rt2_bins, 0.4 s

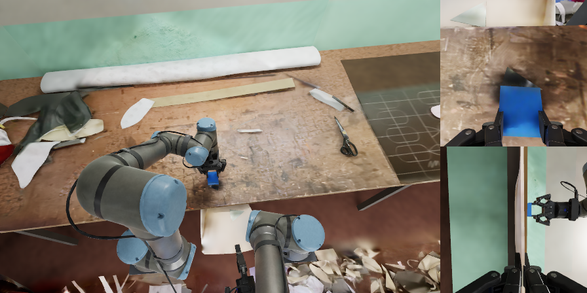R -5 -67 -30, 99 14 2, -2 0 100, 4. L 313 24 30, -30 -1 -95, -5 100 1, 44. Camera -128 -5 1039, 51 -1 -86, -6 -100 -2

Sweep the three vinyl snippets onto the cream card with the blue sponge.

0 128 128 128 128 128 128 255 51 131 128 127 128 141 245
